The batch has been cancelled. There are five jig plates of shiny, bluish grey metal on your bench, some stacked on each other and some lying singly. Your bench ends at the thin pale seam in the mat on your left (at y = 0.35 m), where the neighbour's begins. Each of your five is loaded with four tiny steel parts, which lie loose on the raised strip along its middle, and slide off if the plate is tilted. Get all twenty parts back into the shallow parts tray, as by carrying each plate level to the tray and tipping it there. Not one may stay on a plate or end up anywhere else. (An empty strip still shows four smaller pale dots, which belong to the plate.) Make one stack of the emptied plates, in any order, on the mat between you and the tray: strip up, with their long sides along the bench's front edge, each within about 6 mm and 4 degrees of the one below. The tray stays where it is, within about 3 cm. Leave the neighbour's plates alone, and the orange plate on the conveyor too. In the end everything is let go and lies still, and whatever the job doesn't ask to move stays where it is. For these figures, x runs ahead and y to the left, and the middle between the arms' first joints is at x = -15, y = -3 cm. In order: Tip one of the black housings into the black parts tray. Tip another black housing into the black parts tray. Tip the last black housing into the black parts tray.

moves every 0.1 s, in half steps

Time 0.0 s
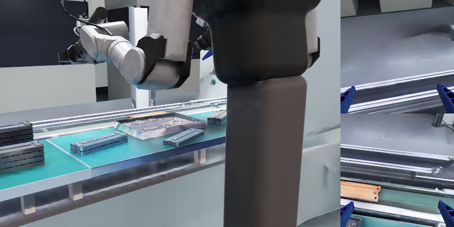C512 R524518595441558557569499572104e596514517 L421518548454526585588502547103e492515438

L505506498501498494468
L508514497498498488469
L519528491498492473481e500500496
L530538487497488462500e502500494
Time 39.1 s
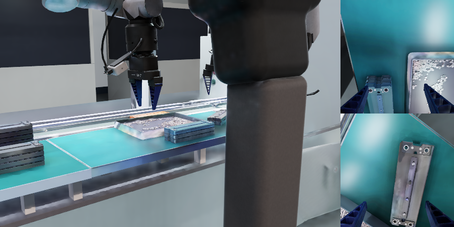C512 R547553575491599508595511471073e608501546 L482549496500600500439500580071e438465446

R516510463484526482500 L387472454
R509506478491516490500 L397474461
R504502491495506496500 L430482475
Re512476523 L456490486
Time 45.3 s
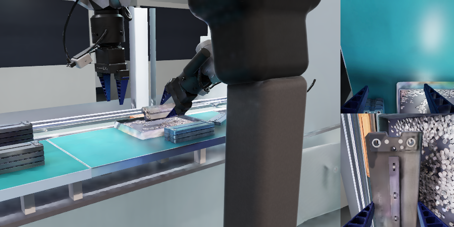C512 R495562549455565561538576448053e587506540 L460543488500600500439500579071e437450428

hold
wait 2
R502500494495500496490
R504498486489500491490
R508492471477500484490
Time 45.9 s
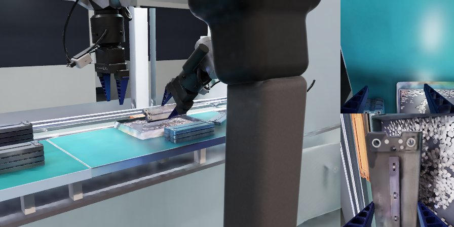C512 R497562547459571557543570443053e586506540 L460543488500600500439500579071e437450428

R510484461468498478490
R512478451462498473490
R514478447457500469490
R513476445456500470490
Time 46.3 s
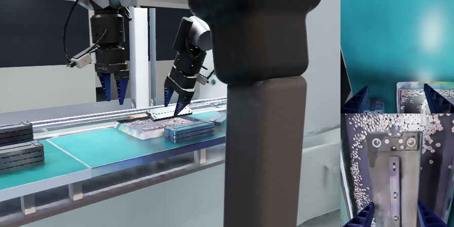C512 R501559535477592531556539427053e579504541 L460543488500600500439500579071e437450428

R514478447457500469490
R516482452461500470490
R514482458463502474490
R510488472474502480490e469474522
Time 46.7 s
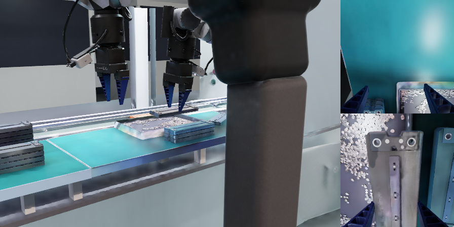C512 R505556525497600504561505421053e570502540 L460543488500600500439500579071e437450428

R504492484485500489490e479474528
R502498496495498496490
hold
hold
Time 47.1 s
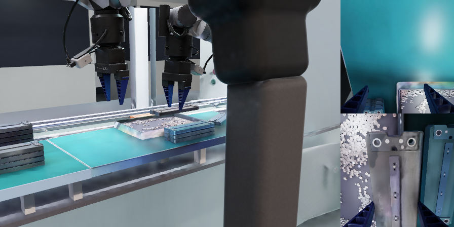C512 R505555524500600500561500421053e568500543 L460543488500600500439500579071e437450428

hold
R510500487
R521502476
R542506453
R558508435e530506506
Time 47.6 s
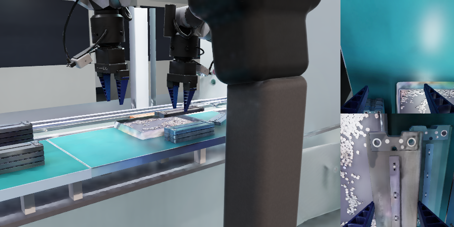C512 R511556517500600499560500420053e571501543 L460543488500600500439500579071e437450428

R550522443500500500490e526502511
R533538464
R516534483
R509526493
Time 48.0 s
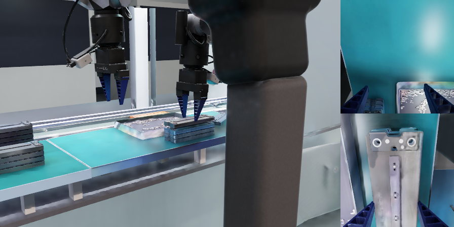C512 R516562510500600500561500421053e575502543 L460543488500600500439500579071e437450428

R502514501e496484520
R504506500e493484521
hold
hold
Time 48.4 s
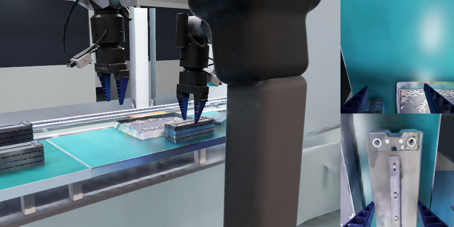C512 R517563510500600500561500420053e575500546 L460543488500600500439500579071e437450428

hold
R500500500500500500520
R500500500500500500520
R500500500500500500513e488478523
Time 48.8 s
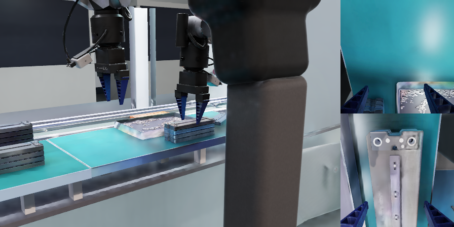C512 R517563510500600499560499420070e575500546 L460543488500600500439500579071e437450428

R500498500e485470531
R499484506
R503472499
R508458512498496499500
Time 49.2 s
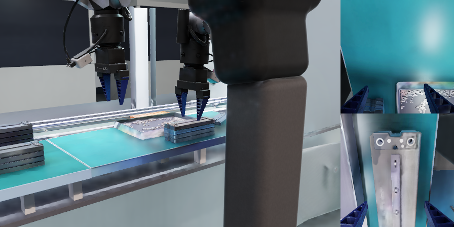C512 R517559511500600500561499421071e574496551 L460543488500600500439500579071e437450428

R514450528498494499500e495442559
R530468563500488500500e528428577
R544488590502480501500
R561498608500478500500
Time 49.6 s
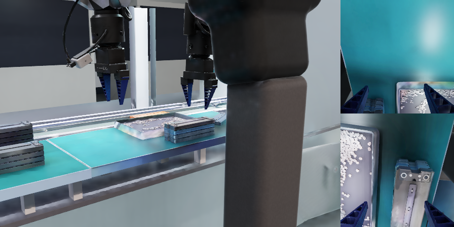C512 R523554523500600500569500428071e580487561 L460543488500600500439500579071e437450428

R563498613500476500500
R566498615500478500500
R564498614498478499500
R564498616498480499500
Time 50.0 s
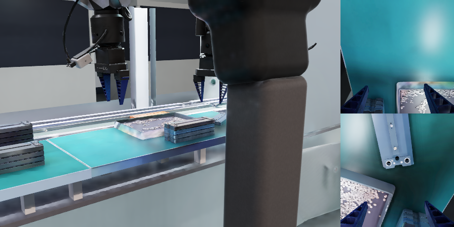C512 R538554550500600500585500448071e602474569 L460543488500600500439500579071e437450428

R562498615498482499500
R549500595500486500500
R537500577500492500500e534480497
R520510541e518498494
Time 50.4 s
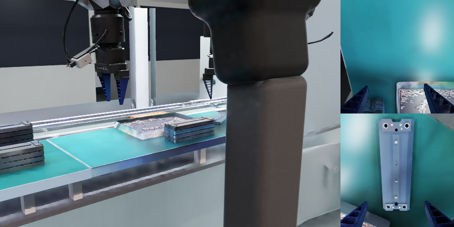C512 R548555568501600501592499460071e611468570 L460543488500600500439500579071e437450428

R507520520497504501500
R498512506
hold
R494496499
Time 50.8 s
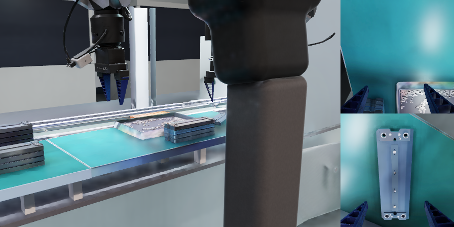C512 R549558569501600500592499460071e612468569 L460543488500600500439500579071e437450428

R494496499
R494496499
R496496500
hold
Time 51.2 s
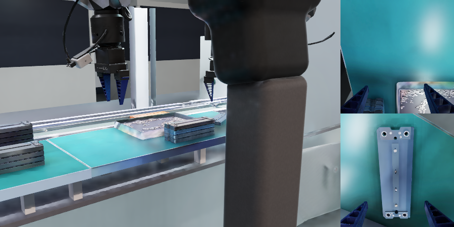C512 R549557569501600499591499459071e612468569 L460543488500600500439500579071e437450428

hold
hold
hold
R502516501
R501532503
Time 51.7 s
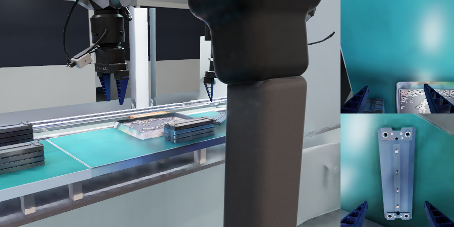C512 R548559570500600500591500458071e612469569 L460543488500600500439500579071e437450428

R504562502
R504582500
R506566496
R503540497
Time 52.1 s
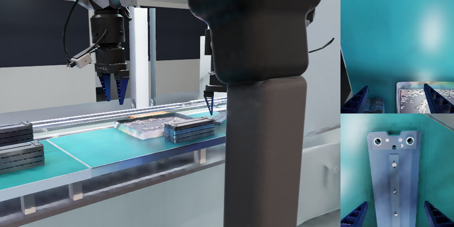C512 R549572570500600499591499458071e610475567 L460543488500600500439500579071e437450428

R500518500500500500469
R503508499500500500469
R501502498500500500481
R501502498500500500488
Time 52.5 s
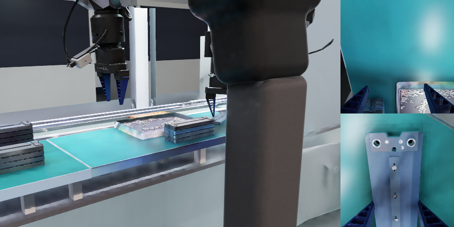C512 R549573570500600499591499458053e610475567 L460543488500600500439500579071e437450428

R501502498500498500488
R503502499500498500488
R501482498
R501464498
R497450501
R494446504e511484505
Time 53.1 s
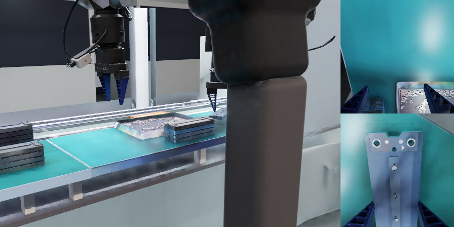C512 R550566570501600499591499459053e611473568 L460543488500600500439500579071e437450428

R495468502e506496501
R496490500
hold
hold
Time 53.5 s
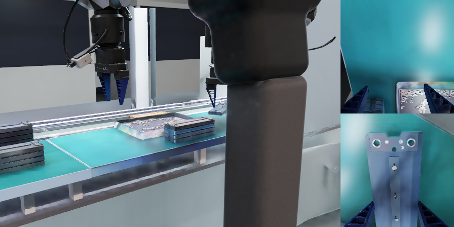C512 R549564570501600499591499459053e611473568 L460543488500600500439500579071e437450428

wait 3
R487498495500504500490
R474498489500508500490
R443496480502514501490
R423496472502520501490
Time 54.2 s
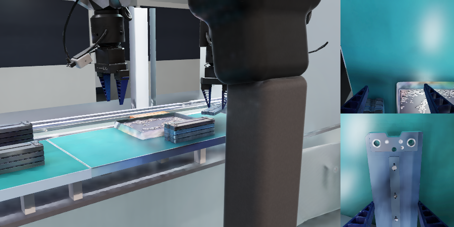C512 R541563566501600499587499450053e605476568 L460543488500600500439500579071e437450428

R403496461500522500490
R401496462500524500490
R396496463502524501490e409540479
R399496461502524501490e408536472
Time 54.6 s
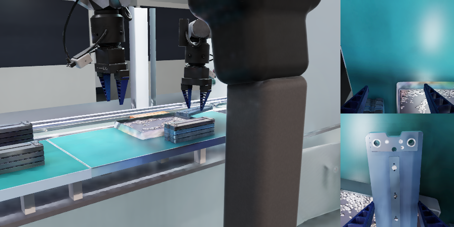C512 R521563558501600499576499436053e587483565 L460543488500600500439500579071e437450428

R398494459499526502490
R397494465502526501490
R409496470505524504490
R420498473510520507490
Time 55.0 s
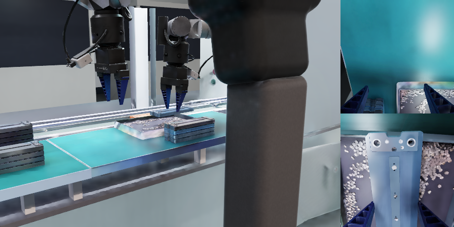C512 R501562550499600501563502422053e571486559 L460543488500600500439500579071e437450428

R451500483523512516490
R470498489533504525490
R492502492538500529490
R497502492541498532490e547542481
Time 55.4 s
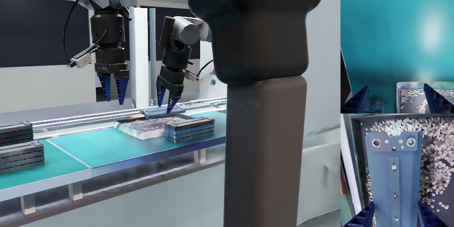C512 R495561550480594528555534424053e573491556 L460543488500600500439500579071e437450428

R502502490543496531490e547546472
R503504488541496531490
R502504486538496529490
R503504488537498526490
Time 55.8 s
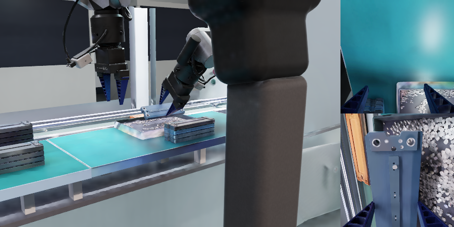C512 R494561551460574554543567440053e580498550 L460543488500600500439500579071e437450428

R502504490524498519490
R505508493515498511490e516520477
R500502500508498506490e511512485
R502504494
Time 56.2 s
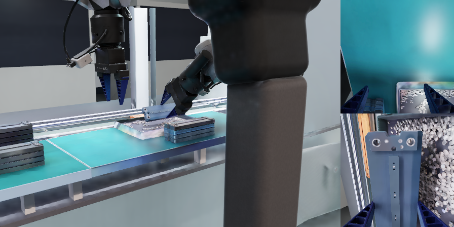C512 R495562550455565561539576448053e583502546 L460543488500600500439500579071e437450428

hold
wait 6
R502498494495500496490
R505496487491500492490
R509486473478500484490
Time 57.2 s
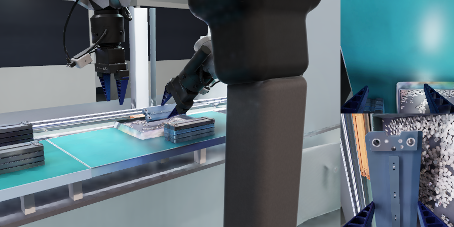C512 R497562547458571556543570443053e582501547 L460543488500600500439500579071e437450428

R512480462468500478490
R513470453462500473490
R516470448457500469490
R512468446454502470490e462492497
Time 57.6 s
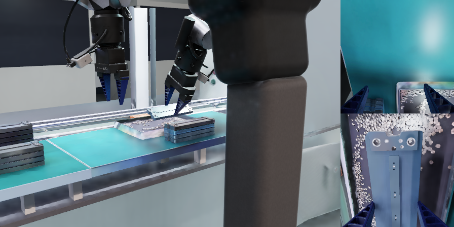C512 R501558535477592532557539427053e576499548 L460543488500600500439500579071e437450428

R514468447456502470490e460488498
R516474452460502472490
R513476460463500474490
R509484473476502481490
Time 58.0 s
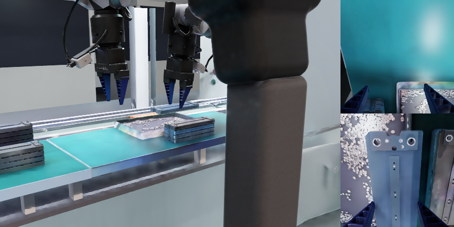C512 R505553525497600504561505421053e569496548 L460543488500600500439500579071e437450428

R504488486485502489490e479470524
R502496490492500494490e489474526
R498498506
hold
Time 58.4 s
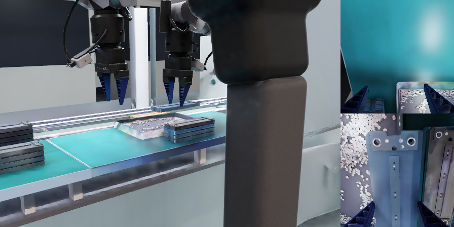C512 R506552524501600499561499421053e567493550 L460543488500600500439500579071e437450428

hold
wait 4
R510500487
R521502476
R542506453
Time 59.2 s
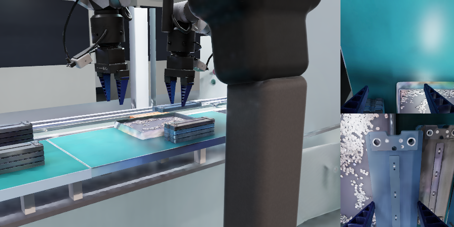C512 R508552520500600499561499420053e568494550 L460543488500600500439500579071e437450428

R556508435e519504506
R548522442e517496511
R533536464
R517534485
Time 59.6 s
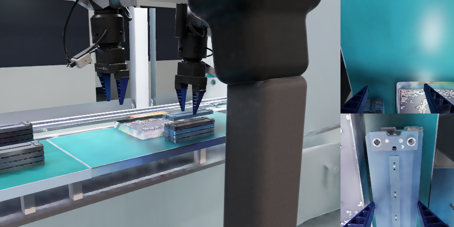C512 R516557510500600499561499421053e571495551 L460543488500600500439500579071e437450428

R509526493e500488515
R503514503e497482518
R504504506
hold
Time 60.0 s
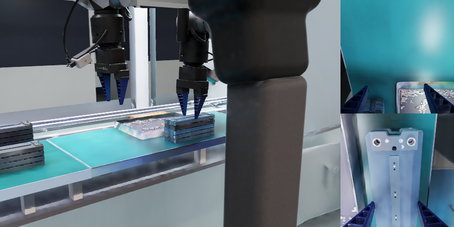C512 R516559510501600499561499421053e571494552 L460543488500600500439500579071e437450428

hold
R502502501500500500519
R502502501500500500519
R502500501500500500514e490480518
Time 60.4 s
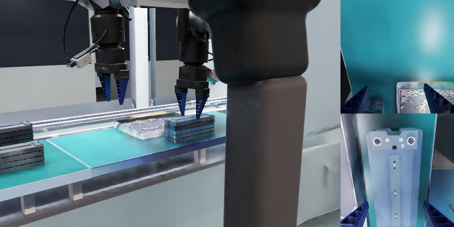C512 R517559510500600499561499421070e571493552 L460543488500600500439500579071e437450428

R502498501e487472521
R498484504
R501474498
R500444500
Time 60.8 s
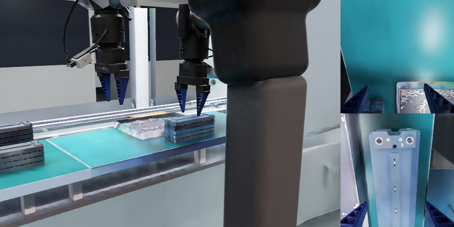C512 R517555510501600499561499421071e568489555 L460543488500600500439500579071e437450428

R500420500e470444531
R496432500e469438532
R494454504
R497480501
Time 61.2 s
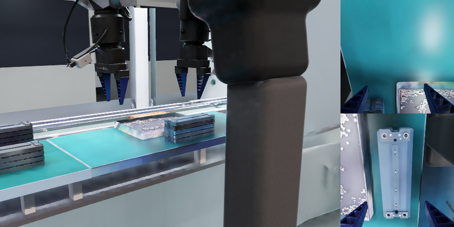C512 R517543510500600499561499421071e564481559 L460543488500600500439500579071e437450428

R497494501e493486506
Re496488505
hold
hold
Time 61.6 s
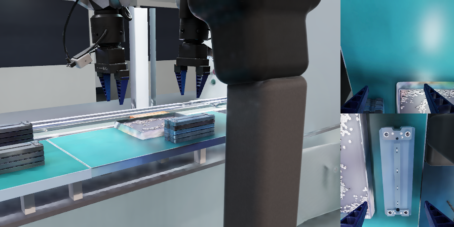C512 R516543510500600499561499421071e564480560 L460543488500600500439500579071e437450428

hold
hold
hold
hold
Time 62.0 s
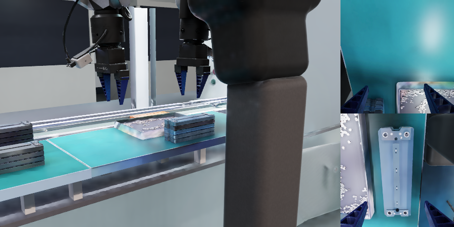C512 R516543510500600499561499421071e564479560 L460543488500600500439500579071e437450428

hold
hold
hold
hold
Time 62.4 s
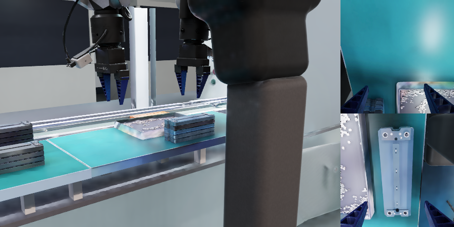C512 R516543510500600499561499421071e564479560 L460543488500600500439500579071e437450428

hold
hold
hold
hold
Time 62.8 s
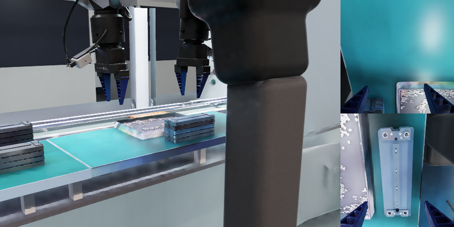C512 R516543510500600499561499421071e564479560 L460543488500600500439500579071e437450428

hold
hold
hold
hold
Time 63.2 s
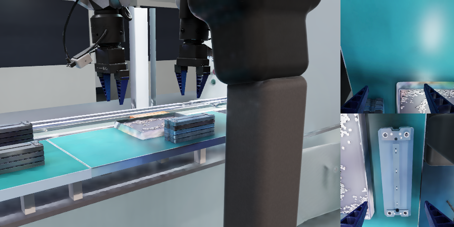C512 R516543510500600499561499421071e564479560 L460543488500600500439500579071e437450428

done
